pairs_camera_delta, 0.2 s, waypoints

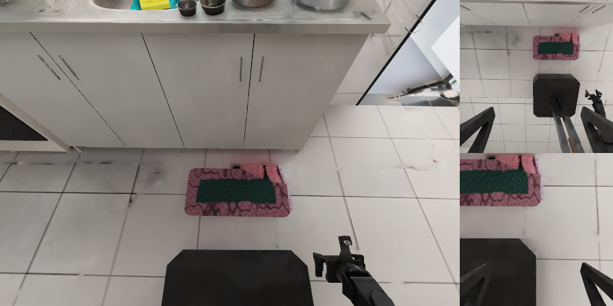R 336 345 683, 1 0 100, 100 0 -1, 99. L -230 -386 194, 1 41 91, 100 0 -1, 99. Base. Camera 345, -1 -50 -86

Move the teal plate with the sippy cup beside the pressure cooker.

R: position x=+0 y=+0 z=+0 rotation rx=+0.0 ry=+0.1 rz=-0.1 grip=-1 | L: position x=+0 y=+0 z=+0 | base forward=+9 left=-3 turn_left=+0.0
